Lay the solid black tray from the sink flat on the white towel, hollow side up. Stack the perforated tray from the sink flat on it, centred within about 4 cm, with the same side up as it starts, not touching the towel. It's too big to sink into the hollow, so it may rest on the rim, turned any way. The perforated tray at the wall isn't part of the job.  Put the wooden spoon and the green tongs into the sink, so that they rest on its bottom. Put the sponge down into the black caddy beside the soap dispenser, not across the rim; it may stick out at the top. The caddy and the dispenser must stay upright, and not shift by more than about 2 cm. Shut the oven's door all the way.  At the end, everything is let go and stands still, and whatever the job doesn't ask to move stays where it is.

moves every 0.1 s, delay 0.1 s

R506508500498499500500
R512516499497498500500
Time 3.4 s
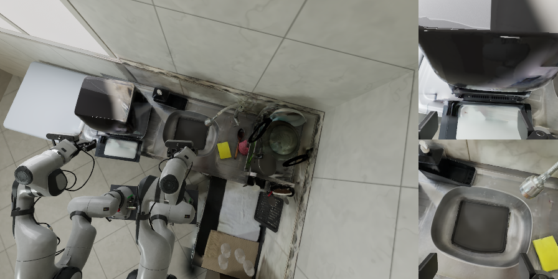C581 R470744278504587549600498495090e443704129 L339744288503586551599502490089e342704135

R528536499492496499500
R544553499488494498500
R557568500485493497500
R564576502484492497500
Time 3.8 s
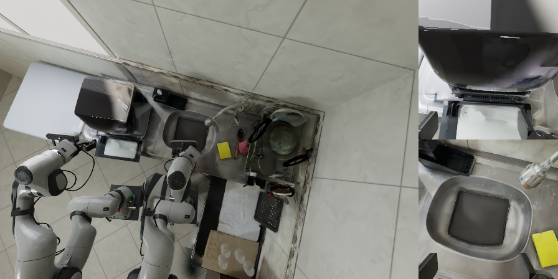C581 R477756276502591542600498500090e445699134 L339744288503586551599502490089e342704135

R567579503482492497500
R568580503482492497500
R568579502481491496500
R570578502481491496500
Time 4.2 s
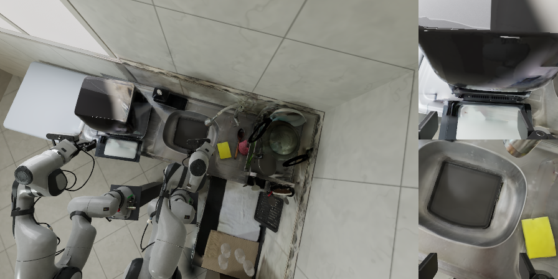C581 R494780275499596527600498509090e450687151 L339744288503586551599502490089e342704135

R571577503481491495500
R572577504480491495500
R571577505480490495500
R570578507480490495500
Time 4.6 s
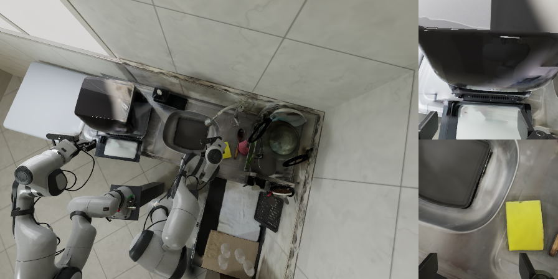C581 R512803273500600510599498517090e458679179 L339744288503586551599502490089e342704135

R556570520479493495500
R543563533479496495500
R527551541482498496500
R516543543485500497500
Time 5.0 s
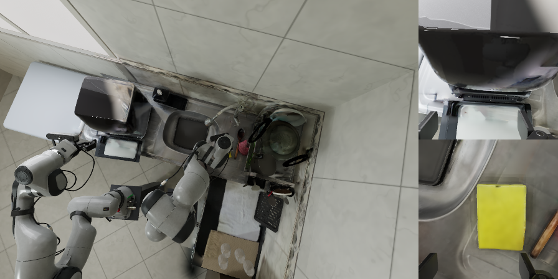C581 R526822277505599490597498523090e464680210 L339744288503586551599502490089e342704135

R510533531490501498500
R508525520495502499500
R506515510498502500500
R504507505
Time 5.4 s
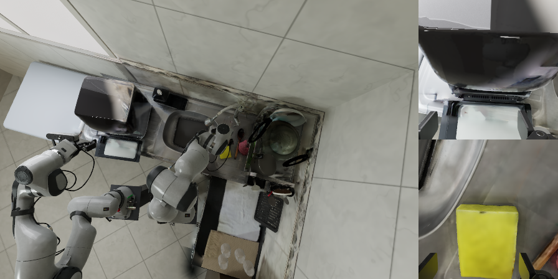C581 R529832284507598481597498524090e465687229 L339744288503586551599502490089e342704135

R502501505
R501499505
R501499505
R500499504
R500499504
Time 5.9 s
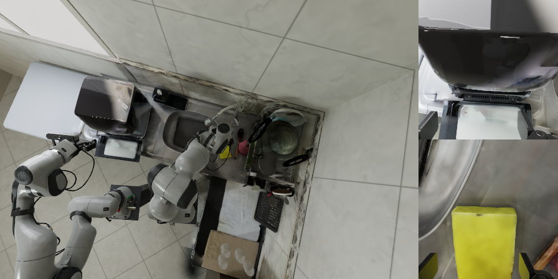C581 R529833284507598481597498523090e465688231 L339744288503586551599502490089e342704135

R501500504
R501500502
hold
hold
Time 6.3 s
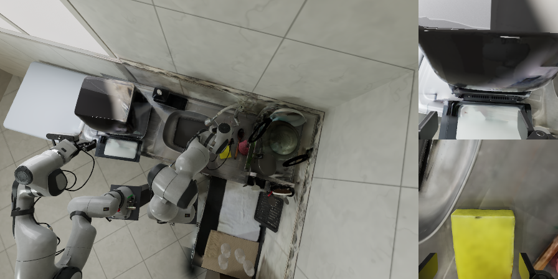C581 R529832285506598482598498522090e465688231 L339744288503586551599502490089e342704135

hold
hold
hold
hold
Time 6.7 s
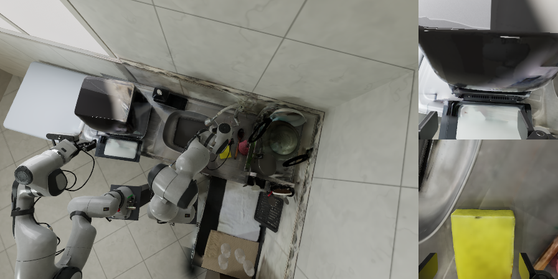C581 R529832285506598482597498523090e465689231 L339744288503586551599502490089e342704135

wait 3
R500502501
R500505502
R500513505
R501520508
R502525510
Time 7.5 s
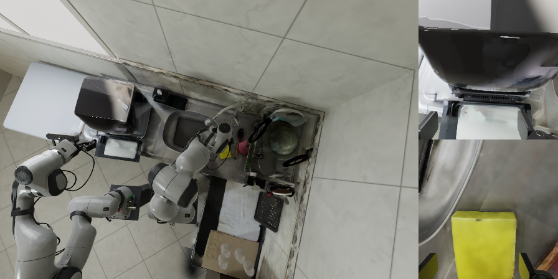C581 R528835286505598482597499522090e466691234 L339744288503586551599502490089e342704135

R504529511
R505526510
R505521509
R505513507
